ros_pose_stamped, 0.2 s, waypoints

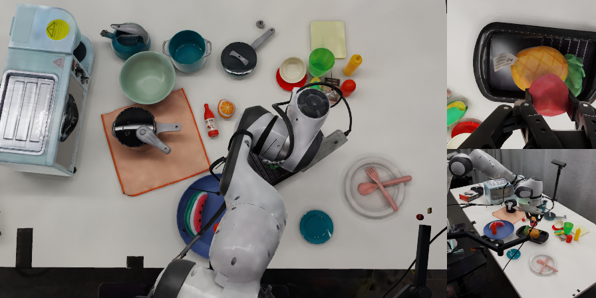R 598 -258 129, 0 0 -100, -57 82 0, 43. Camera 302 -82 1384, 21 1 -98, 2 -100 0
pose: {position: {x: 0.5984, y: -0.2583, z: 0.1290}, orientation: {x: 0.297, y: -0.955, z: -0.002, w: 0.000}}
gripper: {position: 0.0425}

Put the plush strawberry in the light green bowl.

pose: {position: {x: 0.6129, y: -0.2235, z: 0.1313}, orientation: {x: 0.305, y: -0.952, z: -0.002, w: 0.001}}
gripper: {position: 0.0027}
